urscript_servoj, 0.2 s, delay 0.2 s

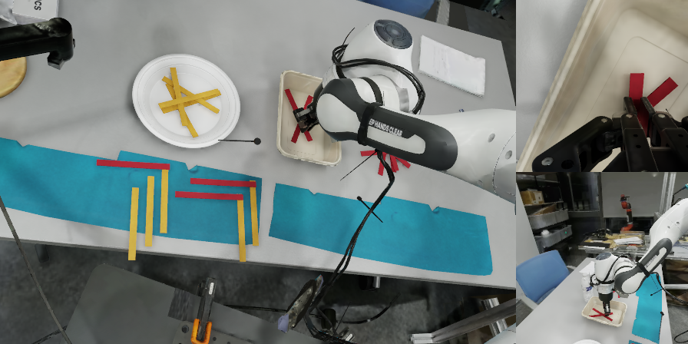R joints -40 67 44 -96 -63 135 -5, 641 6 22, 1 1 -100, -64 77 0, 11. Camera 53 246 865, 45 -17 -88, 27 -91 31
servoj([-0.6984, 1.1642, 0.7657, -1.6753, -1.1050, 2.3640, -0.0787])
rq_move(223)

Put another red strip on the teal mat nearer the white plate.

servoj([-0.7909, 0.9922, 0.8922, -1.8706, -1.0613, 2.3062, -0.1221])
rq_move(255)
